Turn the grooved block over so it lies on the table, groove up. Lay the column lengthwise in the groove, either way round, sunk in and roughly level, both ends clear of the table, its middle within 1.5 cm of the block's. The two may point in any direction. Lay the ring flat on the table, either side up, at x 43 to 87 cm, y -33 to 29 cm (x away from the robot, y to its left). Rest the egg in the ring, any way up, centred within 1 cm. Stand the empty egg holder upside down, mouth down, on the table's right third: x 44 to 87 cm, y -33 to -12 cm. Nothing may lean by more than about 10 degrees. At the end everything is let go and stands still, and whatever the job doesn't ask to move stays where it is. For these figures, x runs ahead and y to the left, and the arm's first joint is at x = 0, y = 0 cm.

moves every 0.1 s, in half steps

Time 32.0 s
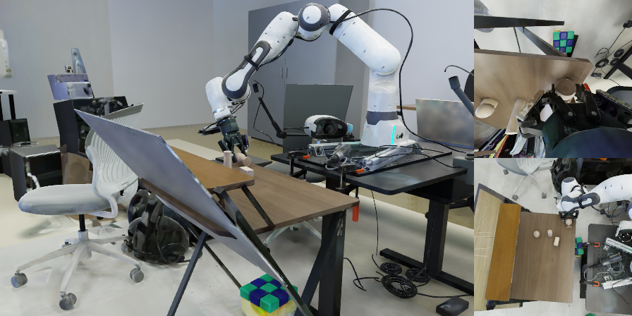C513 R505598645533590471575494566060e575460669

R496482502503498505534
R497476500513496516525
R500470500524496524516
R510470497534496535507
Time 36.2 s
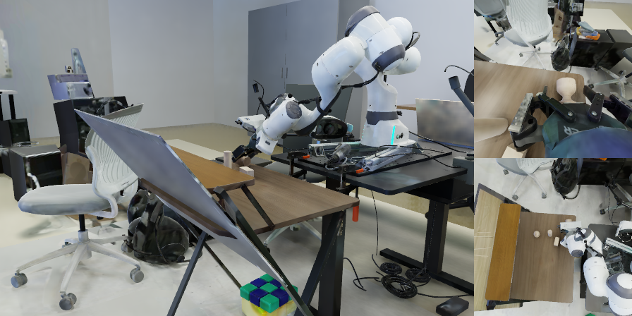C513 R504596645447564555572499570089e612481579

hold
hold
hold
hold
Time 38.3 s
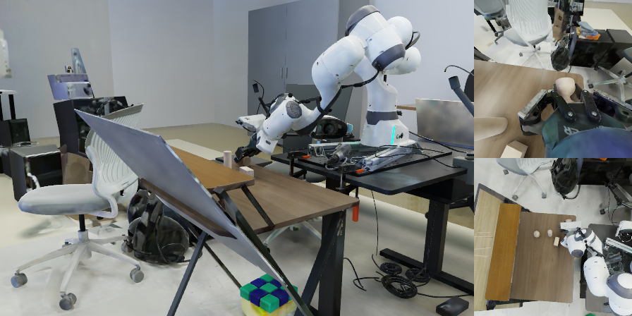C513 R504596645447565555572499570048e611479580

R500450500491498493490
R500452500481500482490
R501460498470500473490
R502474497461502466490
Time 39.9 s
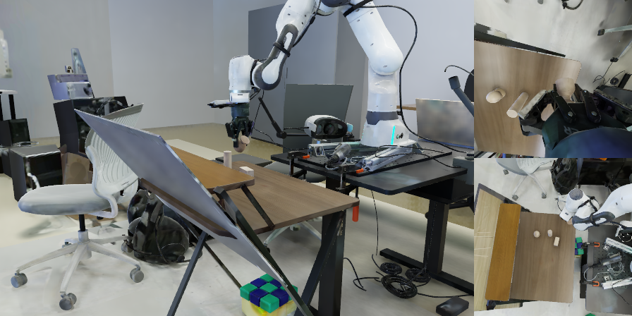C513 R505582644503600495570501571048e589438659

R510560465454504455490
R506562464452506454490
R504560463452506454490
R500560462452506454490
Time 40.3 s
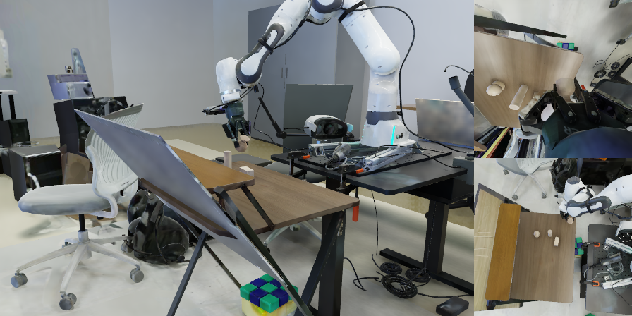C513 R506582644523595477570500571048e584445668

R500560462452506454490
R500562459452506454490
R498564460451508456490
R498580460457508461490
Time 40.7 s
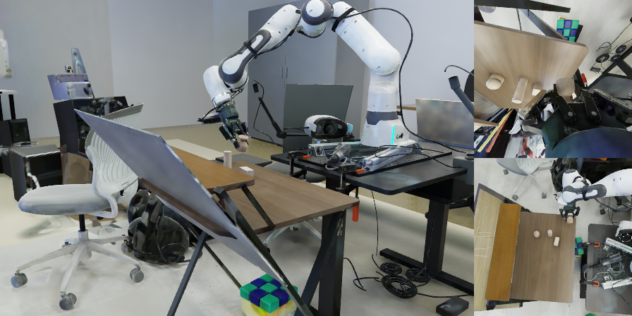C513 R507582643540583460570500571048e578457674

R499596463465508467490
R500604464473508476490
R502604463481506482490
R506590464486506486490
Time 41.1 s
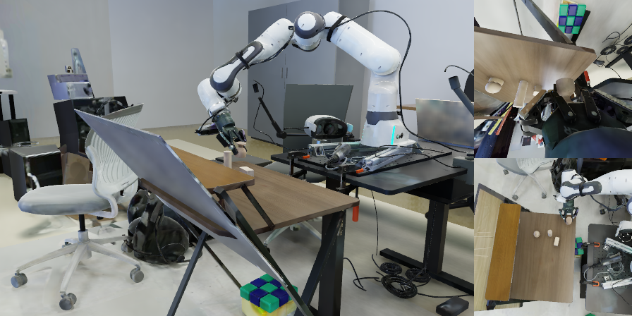C513 R505589642545575452571502571048e574469678

R507576465490506487490
R511564468493506489490
R513556467493504489490
R517554470496504489490
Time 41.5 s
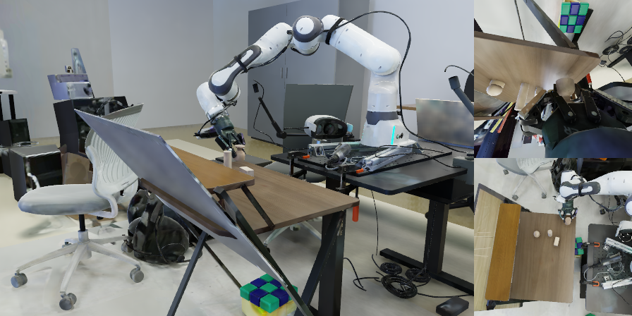C513 R504591642545574451571503570048e572473678

R519554469496504489490
R519554469496504489490
R521556471496504489490
R520552472496504489490
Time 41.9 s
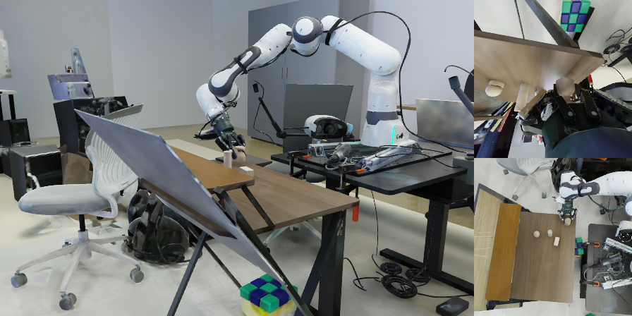C513 R505592641546574450571503570048e572473678

R516544480497504490490
R512532489499504492490
R504514498
R499504504
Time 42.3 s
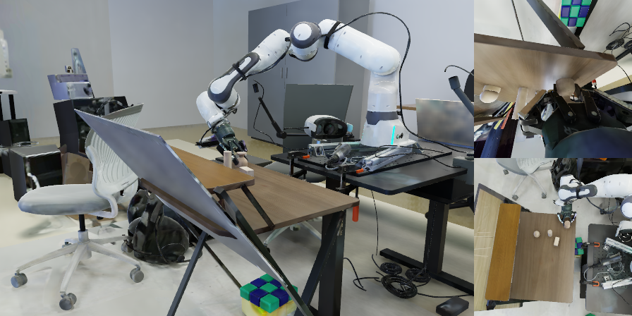C513 R507598638548570448572501569048e571478677

R499504504
R499504504
R500504503
R502504504
R502504504
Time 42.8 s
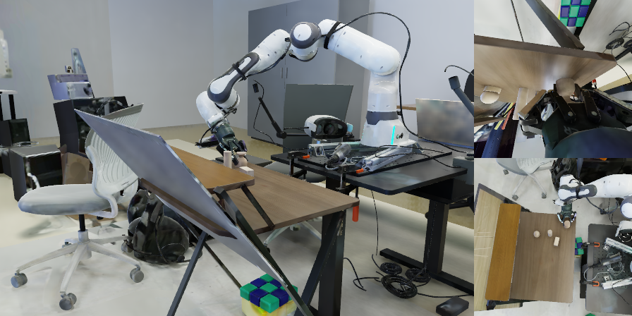C513 R506598638548570448573501569048e570479677

R502504504502500501540
R502502504502500501540
R498494506502500501540
R493484505500500503534
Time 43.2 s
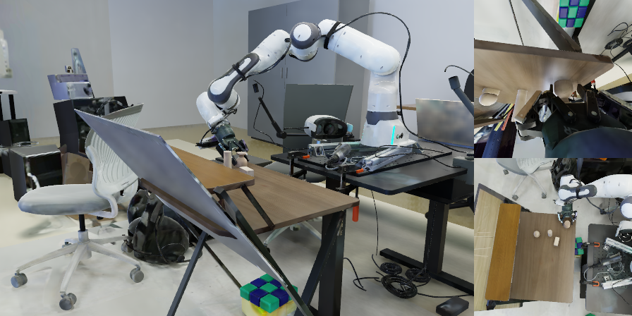C513 R507598639549571449573500568068e570479677

R484456510500500503525
R476432517500500503517
R468398528502500504508
R467368535505498504500
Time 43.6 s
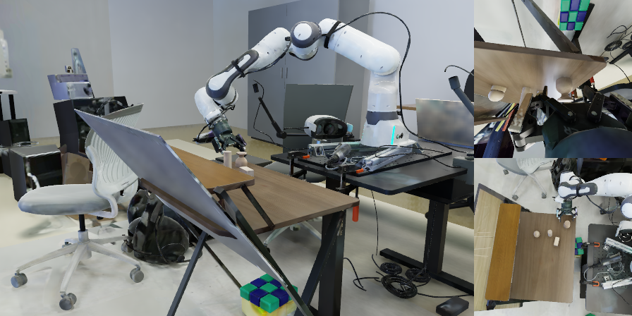C513 R502593642546573449573501568089e571476676

R472352526518500509500
R480348512532500515500
R503372480550502524500
R526400449565502531500
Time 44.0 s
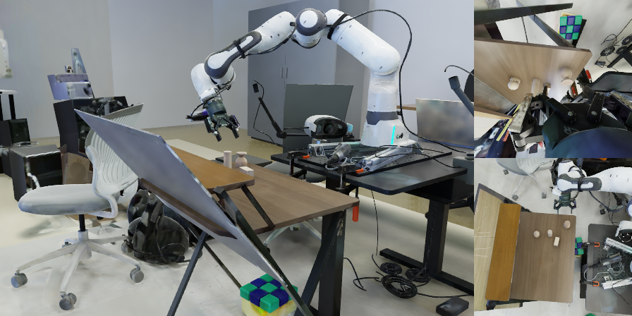C513 R494575643538583459576498565089e575463672

R557440412575504537500
R582468391578504540500
R598488384579506542500
R604498386578506544500
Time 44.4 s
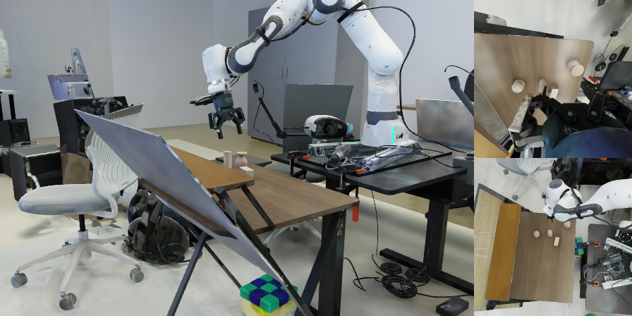C513 R498572624519598493579489560089e583444655

R600500391575508547500
R592498392573508550500
R578506396568508552500
R566516402566508555500
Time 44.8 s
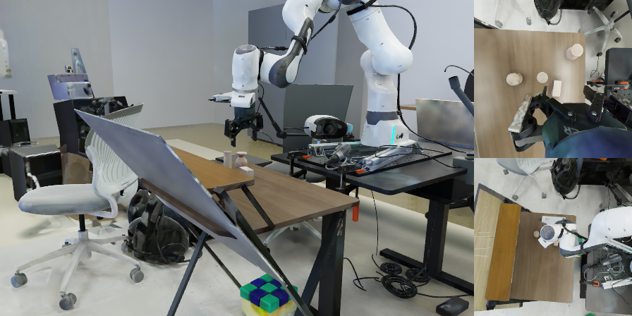C513 R509574605496595531584487552089e591439634

R546542427563508556500
R530566452564508554500
R511580473560508550500
R494584482555506546500
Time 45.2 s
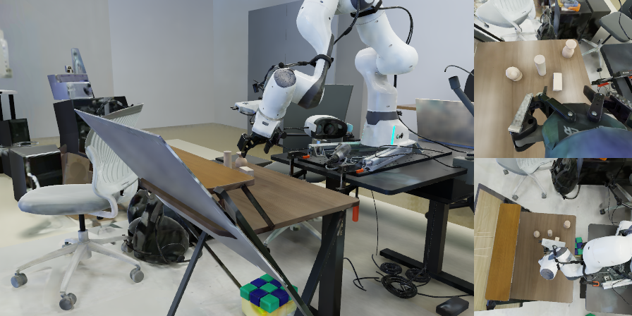C513 R516582596475577559589494546089e594445615

R483566489543504536500
R479546491532502528500
R480522497519500518500
R483504499510500510500
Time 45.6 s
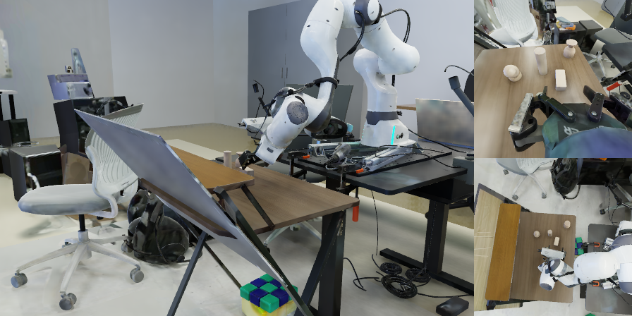C513 R515591595467564570590499544089e593457604

R487494500506500505500
R493490502
R497492500
R502496501
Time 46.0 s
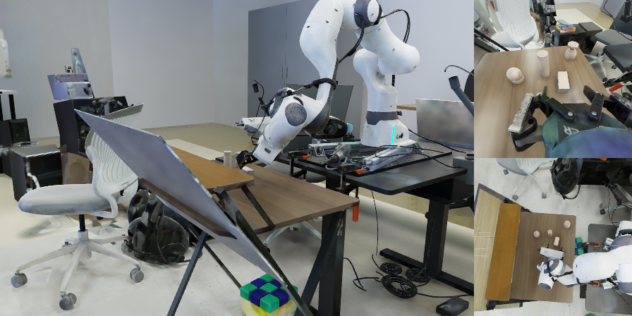C513 R513590595466562571590500544089e593458603

R504498501
R506500499
R506502499
R503502500
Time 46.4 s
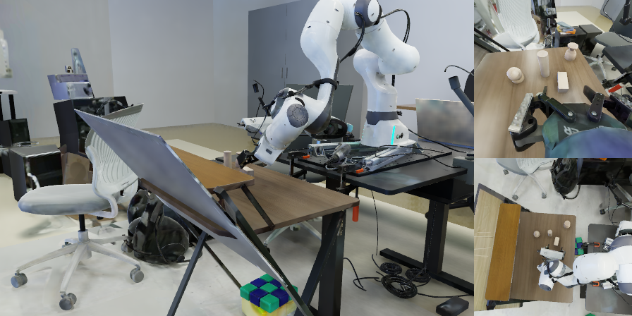C513 R514590595465561571590499544089e593458603

hold
hold
hold
hold
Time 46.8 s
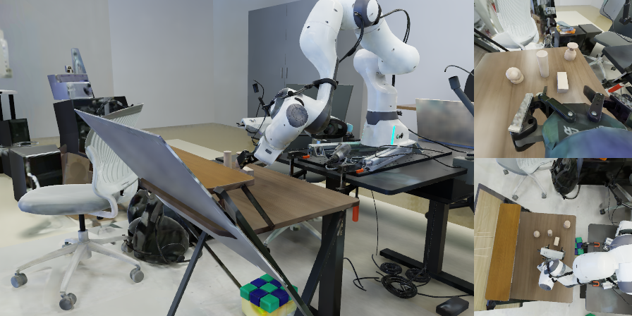C513 R514590595466561571590499544089e592458603

hold
hold
hold
hold
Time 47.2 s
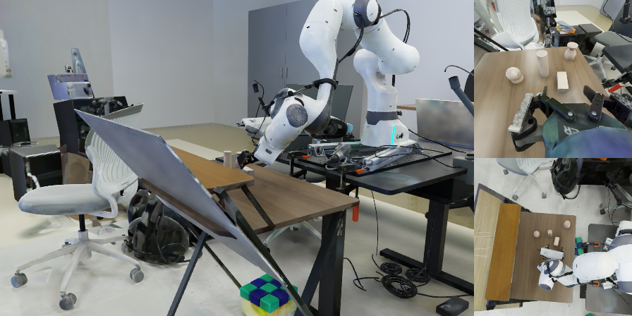C513 R514590595466561571590499544089e592459603

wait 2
R498506503
R495514506
R490530515497500500460
R486546524497500500460
R486548524497498500460
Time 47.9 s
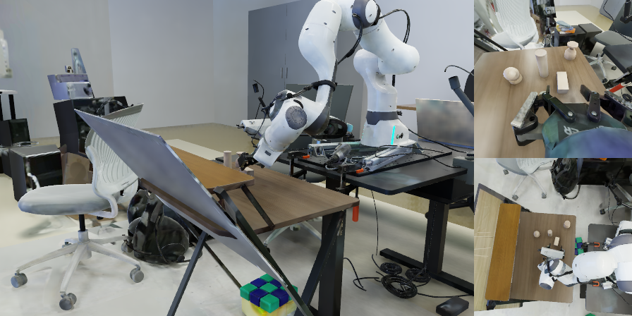C513 R514592597466561571590499544073e591460604

R484546520497498500468
R487532510497498500477
R489520501497498500486
R492512497
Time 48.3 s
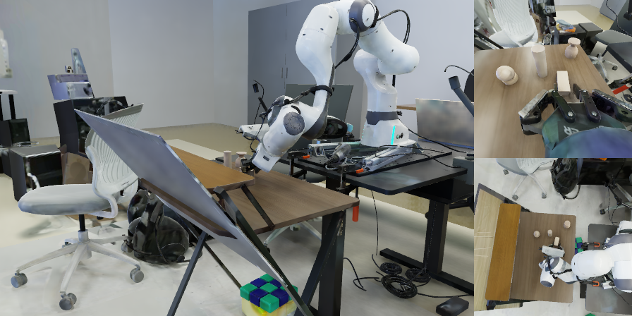C513 R513596599466561571590499544045e590462604

R492508497
R494506498
R496504499
R497502500500500500460
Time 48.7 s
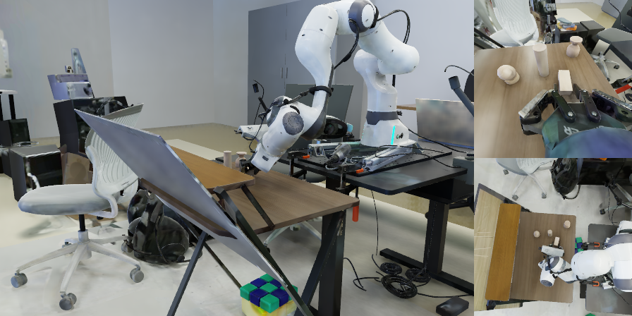C513 R512597599465562570590500544044e589462604

R500502500500500500460
R501500498500500500460
R503500500500500500467
R503498500500500500471
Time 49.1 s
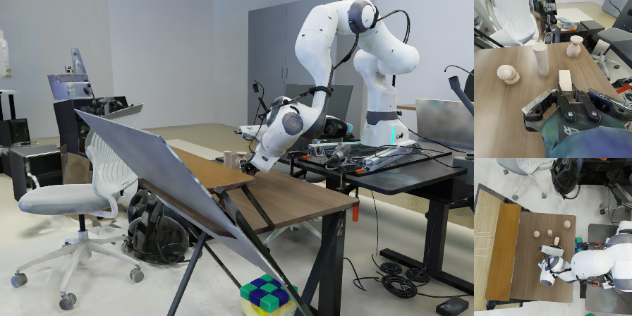C513 R512597599465562570590500544030e589463604

R503498500500500500471
R503500500500500500471
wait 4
R502490501
R502482501
R503460500496506505490
R506438499494510511490
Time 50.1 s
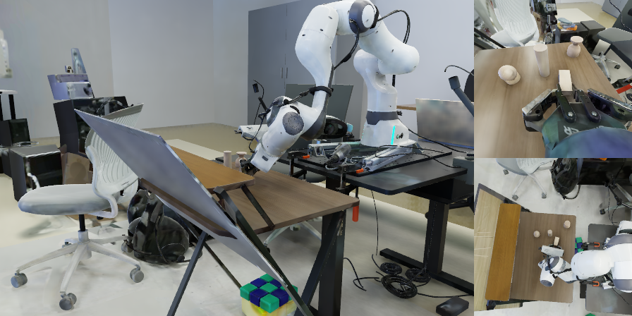C513 R511596599465562570590502544030e590462603

R508432496484520523490
R517436498478532534490
R528452500471542543490
R534468499464548548490
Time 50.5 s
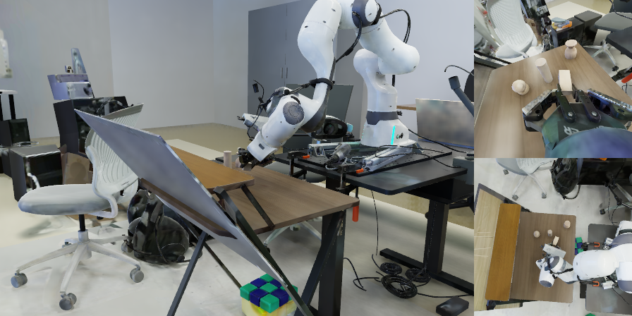C513 R510590597463563568593523529030e592457604

R538478497462552551490
R541480494460554553490
R542480490458554553490
R543478488458556553490
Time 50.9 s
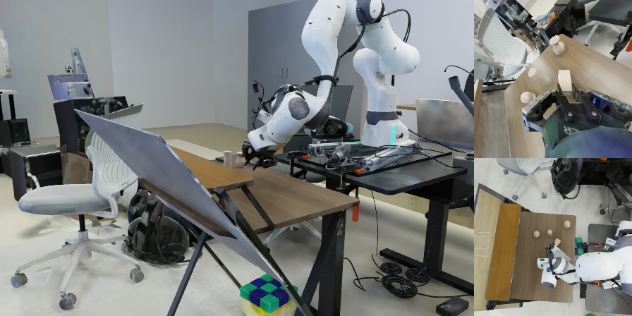C513 R513589595462565566588548503030e595455604

R545476485458556553490
R548476485459558552490
R552474480457558550490
R553474478457558550490
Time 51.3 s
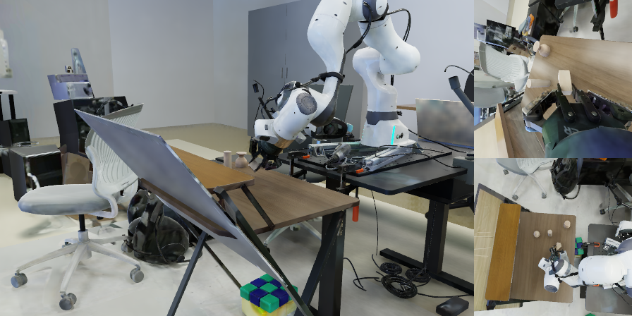C513 R518588590461569561563568464030e599451603

R555474480457558548490
R555474480457558548490
R553474481457560548490
R552474483457560548490
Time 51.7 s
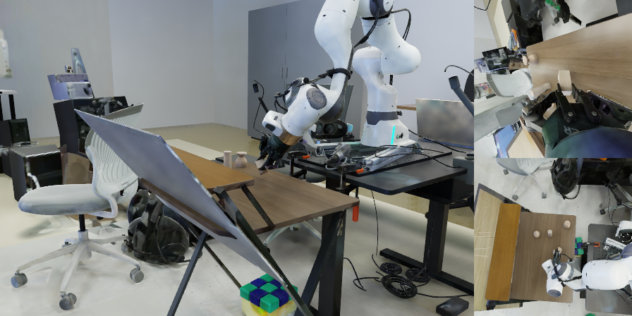C513 R523586585459571557530570435030e603448601

R550476486457562545490
R547478486455562543490
R543478491456562542490
R540478491456562542490
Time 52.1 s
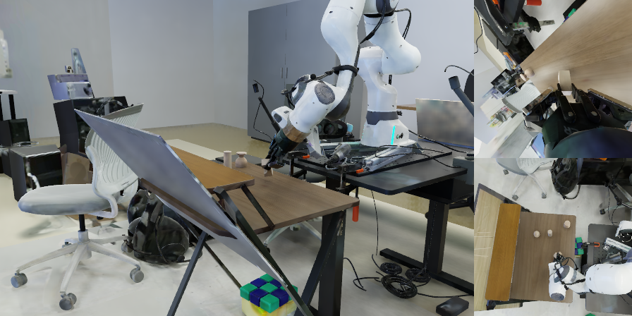C513 R527585581459574554492555417030e607445601

R538480494456562542490
R538480494456562542490
R535482497456564539490
R534482499454564538490
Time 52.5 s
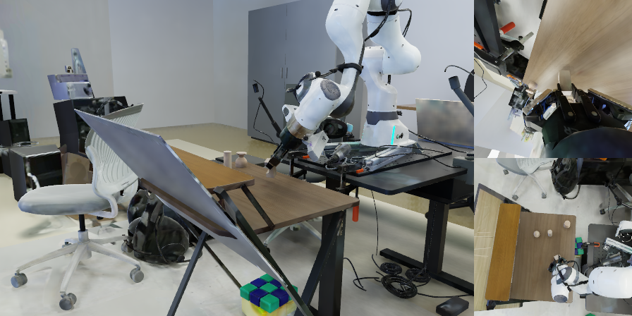C513 R530584579457576550455530416030e611443600

R530484501458560533490
R527486504462556531490
R526502506468544523490
R523518506476534517490
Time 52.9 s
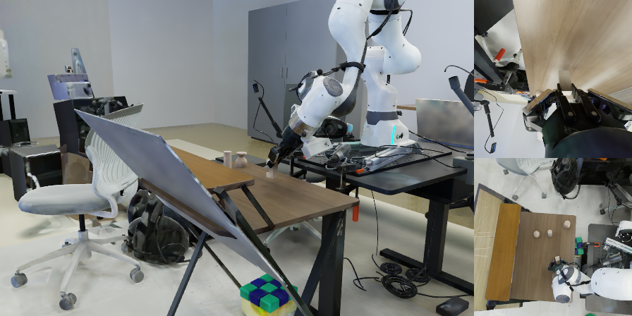C513 R532584578457577546432505427030e613442600

R522530507485522509490
R517536508493512502490
R512534507497506500490
R508528506
